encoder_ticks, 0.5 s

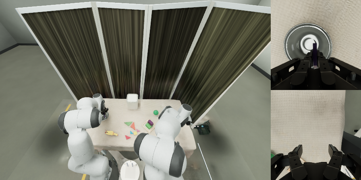R joints -63 -28 37 -158 23 132 1, 325 -423 193, 0 1 -100, -100 3 0, 61. L joints -7 15 15 -133 -6 148 -54, 514 328 88, -1 1 -100, 37 -93 -1, 8. Camera -110 -56 1147, 69 2 -72, 2 -100 0
1326,1729,2473,255,2308,3550,2062,61,1969,2221,2215,531,1977,3726,1433,8

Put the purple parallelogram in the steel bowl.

1326,1729,2473,255,2308,3550,2062,61,1998,2321,2186,558,1921,3799,1482,2
